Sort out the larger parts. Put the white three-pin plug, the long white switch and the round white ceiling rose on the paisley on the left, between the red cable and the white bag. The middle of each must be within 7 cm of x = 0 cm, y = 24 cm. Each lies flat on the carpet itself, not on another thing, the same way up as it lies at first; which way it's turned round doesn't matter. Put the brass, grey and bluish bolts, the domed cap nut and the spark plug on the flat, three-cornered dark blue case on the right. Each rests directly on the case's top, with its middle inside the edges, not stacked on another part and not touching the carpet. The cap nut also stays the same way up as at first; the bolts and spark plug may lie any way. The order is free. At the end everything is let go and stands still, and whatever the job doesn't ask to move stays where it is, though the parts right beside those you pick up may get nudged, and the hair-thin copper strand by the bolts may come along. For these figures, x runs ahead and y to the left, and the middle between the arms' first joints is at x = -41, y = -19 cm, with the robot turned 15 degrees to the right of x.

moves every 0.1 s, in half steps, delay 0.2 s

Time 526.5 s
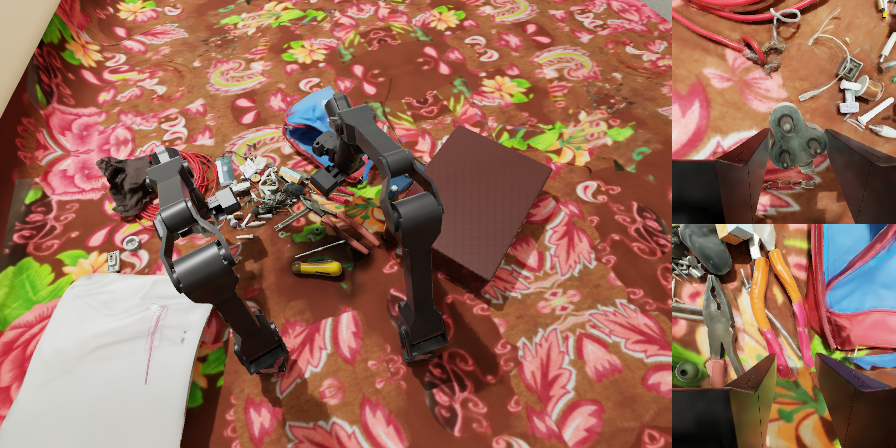C560 R498693393488598515569498573028 L417696358494599511588500548038

R378500453502512502500 L369508460500518500500
R378498453502512502500 L381528463500516500500
R376498453502512504500 L393548466500514500500
R376496453502512504500 L439558482498508500500
R378498453502512504500 L476552496
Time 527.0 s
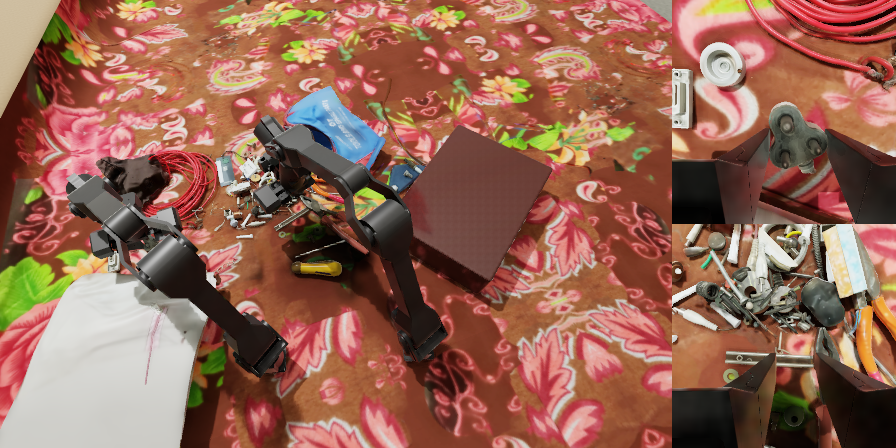C560 R466693381487598518576498565028 L385699348496599511594499535038

R382500455500510504500 L500540502
R385506457500510502500 L500528500
R415514468500508502500 L500512500
R444522479 L500506500
R475518492
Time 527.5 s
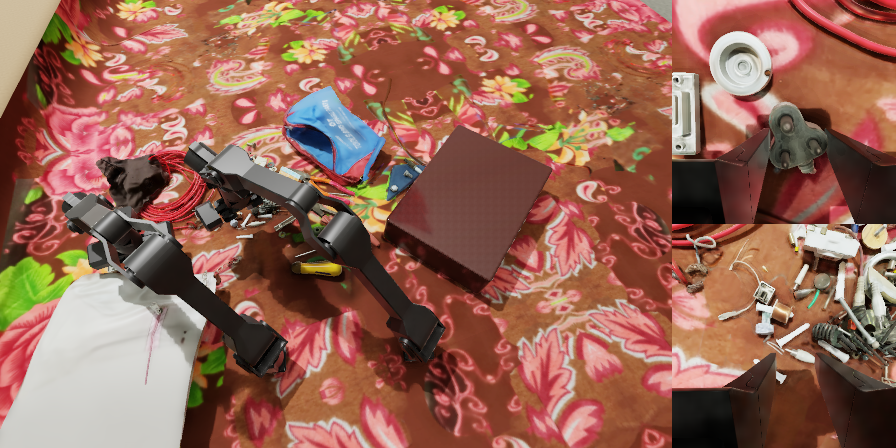C560 R437694370487597520581499558028 L380709346497599511594499533038

R492506497
hold
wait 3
R495526508 L500498500500500500514
R491552513 L502498500502500500512
R491558513 L502468498500500500508
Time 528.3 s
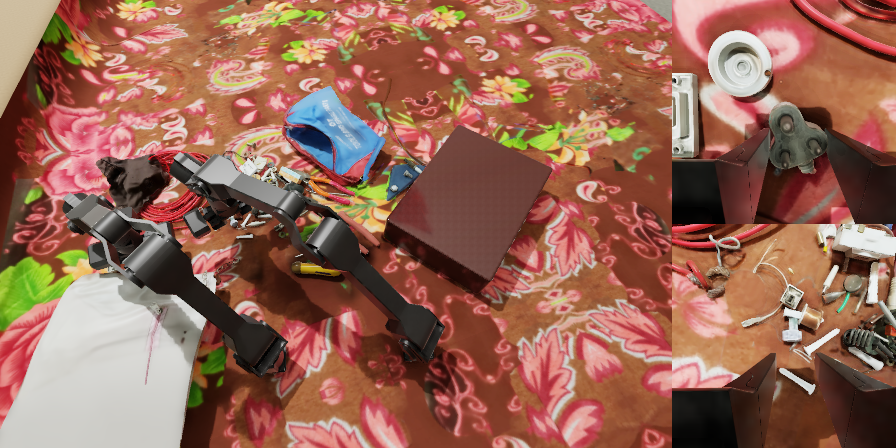C560 R432697368487597521582499557028 L380710346497599511594499533040

R493550511 L503440494
R495530510 L502428496
R497520508 L503438494
R500510504 L500464496
R498504502 L500488498
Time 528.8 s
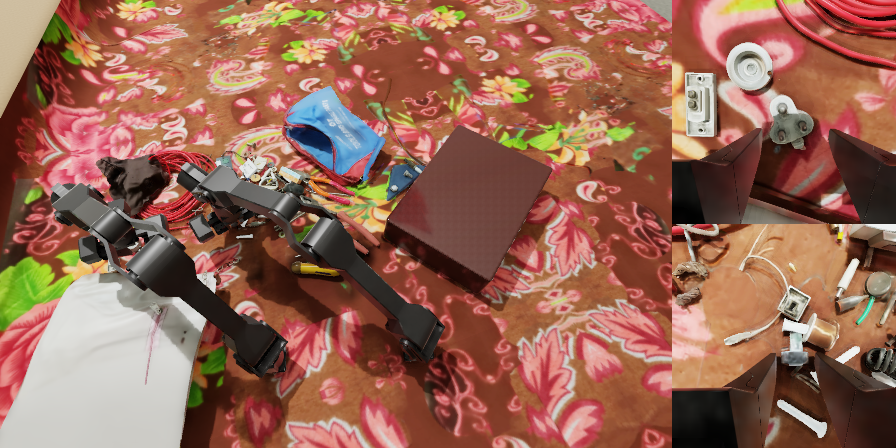C560 R430708371487597521582499557028 L381699346497599511594499533050

R500502502502500500482
R500498500502500500482
R500498498500500500492
R500498498500500500494
R500500500500500500494
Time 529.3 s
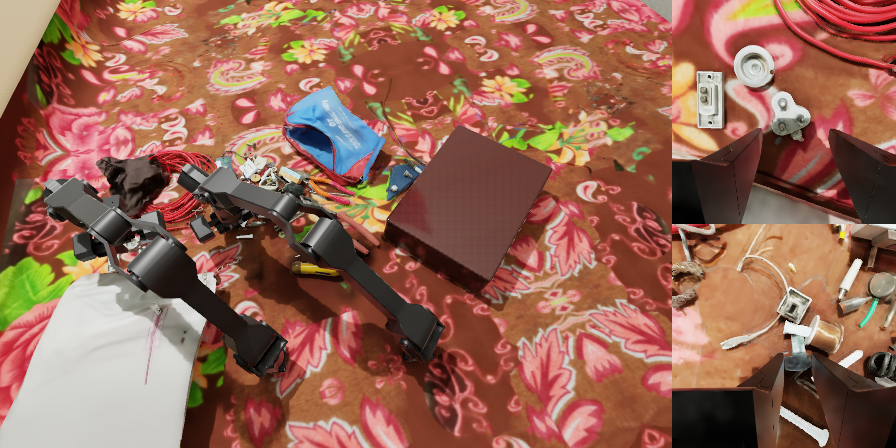C560 R430709371487597521582498557017 L381696346497599511594499533050

R500500500500500500494
R500498502500500500504
hold
R505498492
R509496485
R514468483
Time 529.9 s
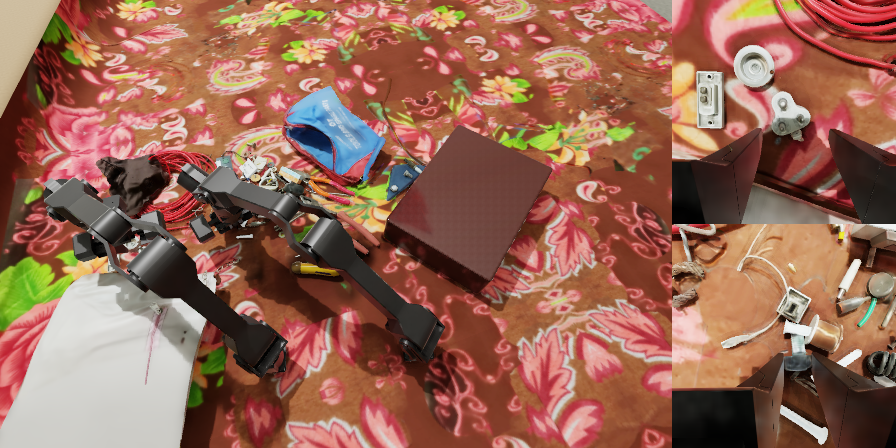C560 R430709371487597521582498557017 L381696346497599511594499533050

R511436487
R550424505500496498500
R589430518498494496500
R620464533497490494500 L515494530504506500490
R627490536497488492500 L528488563508510499490
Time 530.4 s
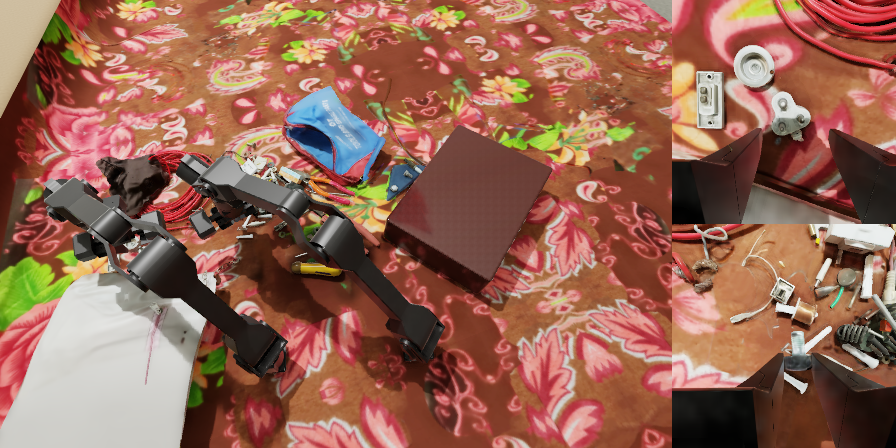C560 R437697370487597521581498558017 L381696346497599511594499533050

R629504538497488492500 L547482605512520497500
R629502540495488493500 L555478623516524497500
R629502540495486493500 L560478632520528498500
R629502540495486493500 L562480630520530498500
R631504538495486493500 L565484628522532498500
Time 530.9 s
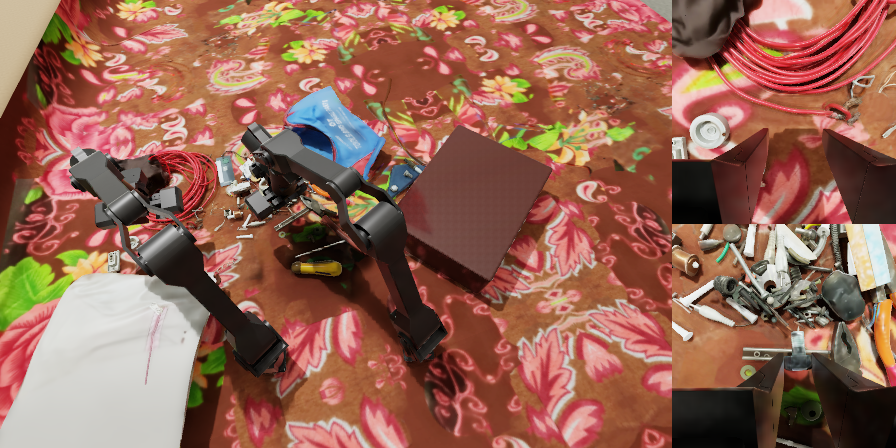C560 R469693379491598516575496566017 L390693367501598520598495519040

R631502540495486493500 L569486627524532500500
R631502540495486493500 L575492625526532502500
R631500538495486493500 L577496623526532502500
R629498538495486493500 L583502622526530502500
R631500540495486493500 L586506616526528504500
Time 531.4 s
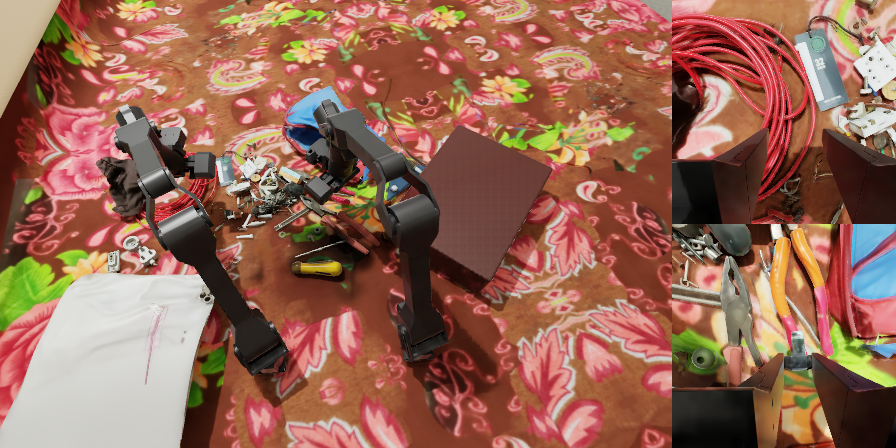C560 R502693389494599510566496575017 L407691399509592538599494491040

R631500540494488495500 L588516610524524504500
R629502540496488496500 L587522606522522504500
R615524537496490496500 L563532576516516503500
R601546533496492496500 L538540548510510503500
R556556519496494498500 L514526519
